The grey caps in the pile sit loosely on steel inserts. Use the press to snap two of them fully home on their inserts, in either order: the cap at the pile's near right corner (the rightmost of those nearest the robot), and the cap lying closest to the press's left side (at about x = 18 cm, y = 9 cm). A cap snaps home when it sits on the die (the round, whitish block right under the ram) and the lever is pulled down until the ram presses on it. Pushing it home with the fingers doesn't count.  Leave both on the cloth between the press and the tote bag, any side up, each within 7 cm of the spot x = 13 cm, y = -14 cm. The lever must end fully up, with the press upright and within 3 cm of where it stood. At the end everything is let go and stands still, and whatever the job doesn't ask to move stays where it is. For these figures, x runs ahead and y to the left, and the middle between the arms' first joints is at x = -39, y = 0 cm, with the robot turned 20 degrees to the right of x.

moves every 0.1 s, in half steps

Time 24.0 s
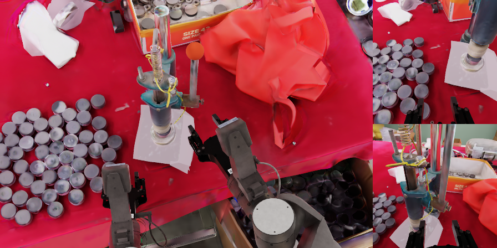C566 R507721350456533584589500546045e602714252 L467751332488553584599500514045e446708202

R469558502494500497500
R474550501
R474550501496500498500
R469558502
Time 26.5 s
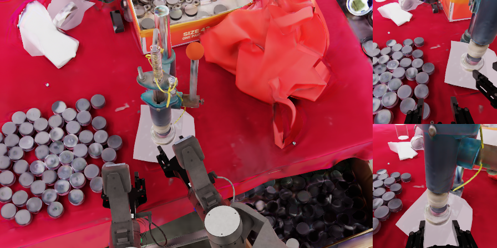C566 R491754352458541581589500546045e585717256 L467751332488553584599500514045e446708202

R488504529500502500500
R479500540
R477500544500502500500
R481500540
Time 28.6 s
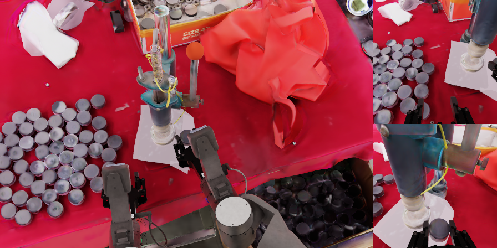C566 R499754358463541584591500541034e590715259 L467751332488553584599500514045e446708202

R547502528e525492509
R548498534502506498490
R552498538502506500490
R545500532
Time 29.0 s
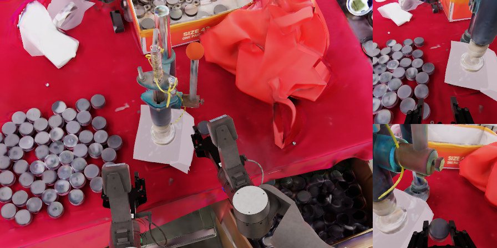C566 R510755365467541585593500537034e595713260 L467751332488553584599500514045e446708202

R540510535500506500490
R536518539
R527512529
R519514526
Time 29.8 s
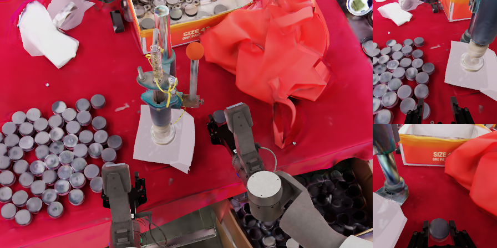C566 R518762374468541585594500535034e595712264 L467751332488553584599500514045e446708202

R506512517
R504508515
R503506510
R501508506
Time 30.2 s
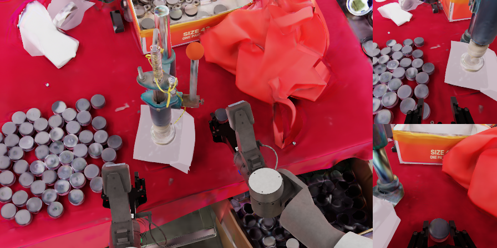C566 R519764376468541585594500535034e593712265 L467751332488553584599500514045e446708202

R500512504
R498512502
R498506502
hold
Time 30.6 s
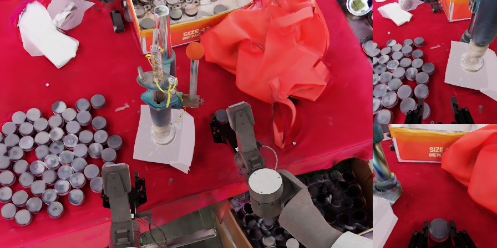C566 R520766377469541585594500534034e592712265 L467751332488553584599500514045e446708202

hold
R496498500
R496498500
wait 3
R500500500500500500514
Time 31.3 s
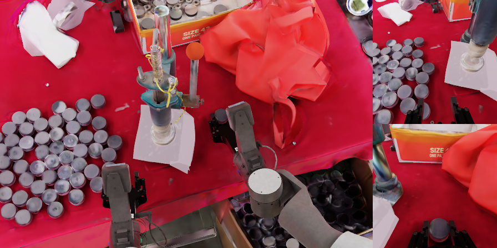C566 R519766377468541586594500535034e592712265 L467751332488553584599500514045e446708202

R500500498500500500513
R503482492500500500511
R506466487
R507446479502500500500
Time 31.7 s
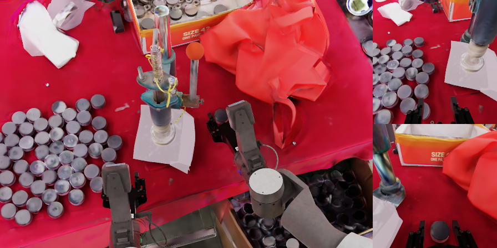C566 R519760375468541586594499535045e595711264 L467751332488553584599500514045e446708202

R507434473502500502500
R504422466504496502500
R504418464506496503500
R504416464506496503500
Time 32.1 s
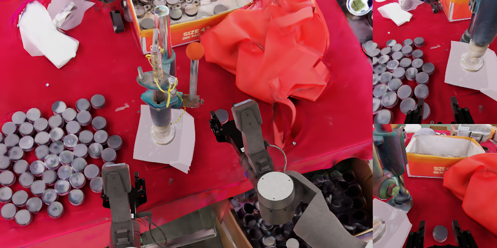C566 R520745369466538586593499537045e603711261 L467751332488553584599500514045e446708202

R502416464506494503500
R504414464506494503500
R504416464506496503500
R502416466505496505500
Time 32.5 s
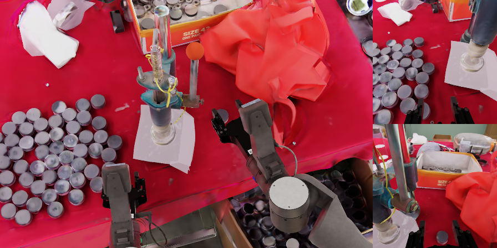C566 R520730363462534586592499540045e609709259 L467751332488553584599500514045e446708202

R500416466505494505500
R500414470506494503500
R497412471506496503500
R492408481506496503500
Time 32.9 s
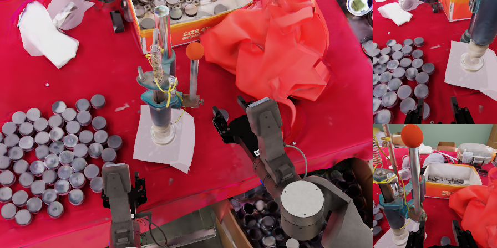C566 R519711356458530586590500544045e613707258 L467751332488553584599500514045e446708202

R488404486506496503500
R478404497508498503500
R469404506507498505500
R464412514505500505500
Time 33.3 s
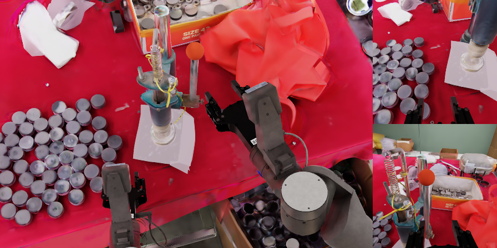C566 R514694356456527586589500546045e608707264 L467751332488553584599500514045e446708202

R466414518e440502543
R470434515
R480452512
R491478507
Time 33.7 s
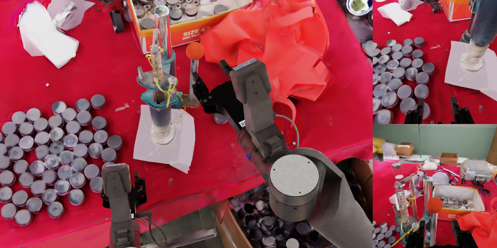C566 R509683358456525586589500545045e600707270 L467751332488553584599500514045e446708202

R498490504
hold
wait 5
L496502500500496500500e508504501
L488506501500484500500e522510505
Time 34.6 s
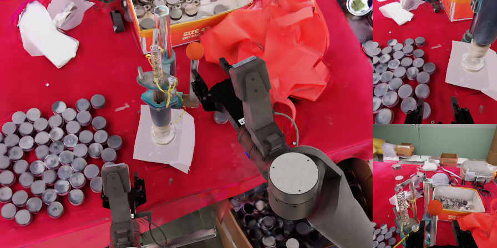C566 R509682358456525586589500545045e599707271 L467751332487553584599500515045e447708202

L480512500502470500500e541518511
L483516494502460498500e556522517
L488520484500456498500e564522522
L498518480498456498500e568520524
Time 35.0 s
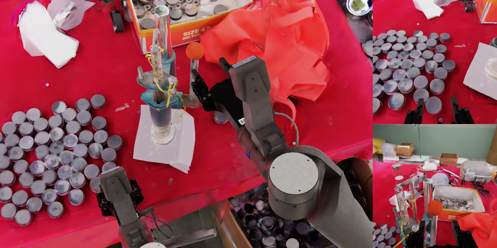C566 R509682358456525586589500545045e599707271 L461754330464553577591501542045e457712205

L509514477498460496500e563518526
L517510480498470496500e552512522
L516506486498482498500e532506516
L509502495498492500500e513504508
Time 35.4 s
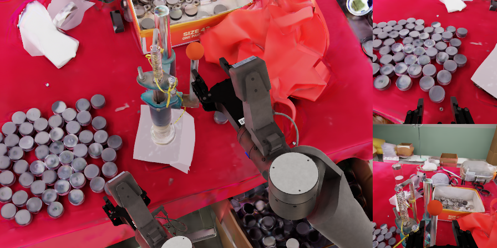C566 R509682358456525586589500545045e599707271 L463756325449555566579500561045e467714209

hold
hold
hold
hold
L497510506500502500493
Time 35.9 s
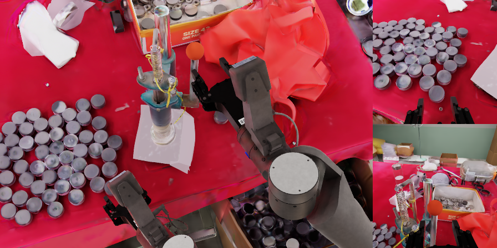C566 R509682358456525586589500545045e599707271 L463756325448555566579500562046e467715209

L495518509500502500493
L489522511500500500495
L487520510e476508519
L487520510e471510521
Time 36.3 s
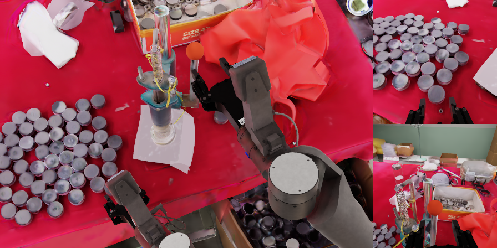C566 R509682358456525586589500545045e599707271 L462761327449555566579500562039e465716212

L488518515
L490518515
L486516516
L484512516
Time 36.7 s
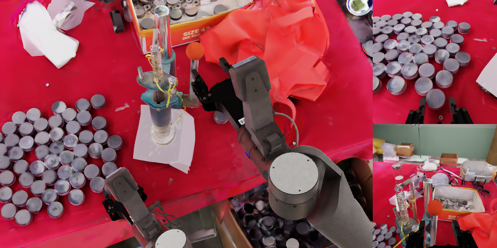C566 R509682358456525586589500545045e599707271 L460764330449555566579500561039e463717215

L484510516e482506518
L487506510e480504516
L491502509
L498502504502500500461
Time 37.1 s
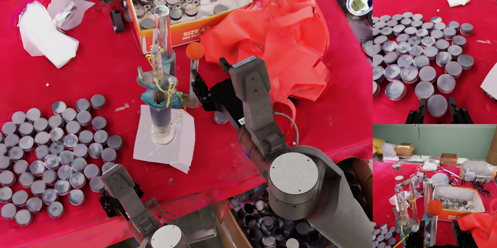C566 R509682358456525586589500545045e599707271 L458765331449555566579500561037e460718217

L498500502500500500461
L498500502500500500466
L500500502500500500467
L498500500500500500467
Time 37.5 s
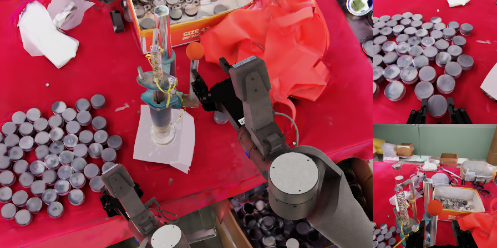C566 R509682358456525586589500545045e599707271 L458765332449555566579500561034e460718217

L498492500
L498486500
L500478500
L500474498
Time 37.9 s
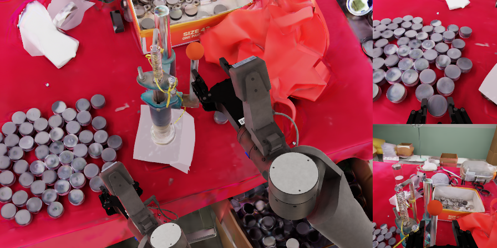C566 R509682358456525586589500545045e599707271 L458762332449555566579500561034e460718217

L500472500
L500472500
L500472498
L500472498
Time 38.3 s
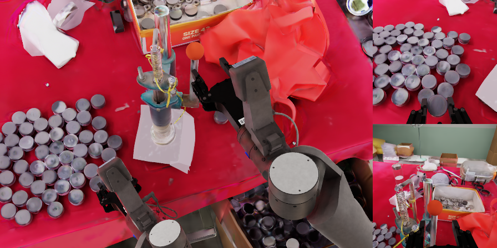C566 R509682358456525586589500545045e599707271 L458757332448555566579500561034e460718217

L502472498
L502472498
L502484498
L502494498
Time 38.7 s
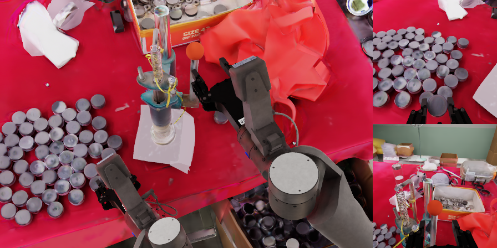C566 R509682358456525586589500545045e599707271 L458753332448554566579500561034e460718217

hold
hold
L502500504502504500490e492500499
L502498520504518500490e466496498
L503496539504536502490e434492498
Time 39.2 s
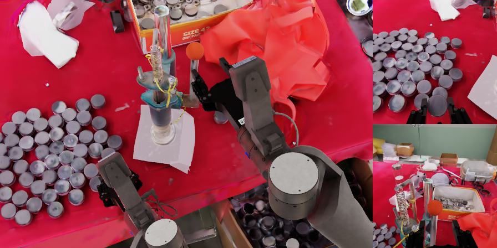C566 R509682358456525586589500545045e599707271 L459753334453554570582499557034e458717216

L507490545505548505490e409484501
L517486542503556504490e395474503
L528488532502558504490e395466505
L532486518500554504490e404464509
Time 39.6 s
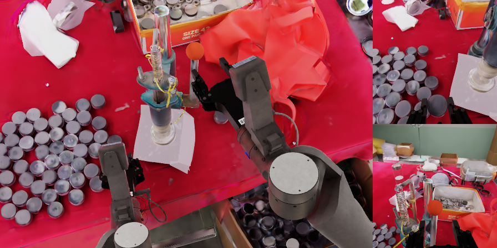C566 R509682358456525586589500545045e599707271 L466751343487552584599499516034e437712217

L530490504498544504490e422466509
L518492500498528502490e451476506
L506496499500512502490e480488502
hold
